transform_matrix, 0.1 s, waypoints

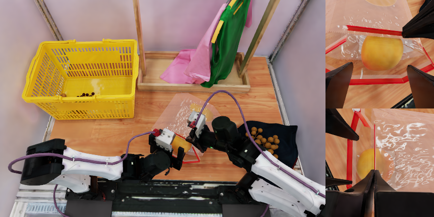R 174 -77 163, 42 77 -49, 88 -47 1, 2. L 150 -24 125, 76 -53 -38, -50 -85 17, 89. Camera -167 0 971, 51 3 -86, 3 -100 -1
right matrix: 0.216 0.884 0.415 0.174 0.435 -0.468 0.769 -0.077 0.874 0.014 -0.485 0.163; gripper: 0.002
left matrix: 0.411 -0.500 0.763 0.150 -0.058 -0.849 -0.525 -0.024 0.910 0.171 -0.378 0.125; gripper: 0.089

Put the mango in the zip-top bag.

right matrix: 0.208 0.866 0.455 0.182 0.442 -0.498 0.746 -0.079 0.873 0.045 -0.486 0.165; gripper: 0.000
left matrix: 0.420 -0.488 0.765 0.149 -0.045 -0.853 -0.519 0.006 0.906 0.184 -0.381 0.155
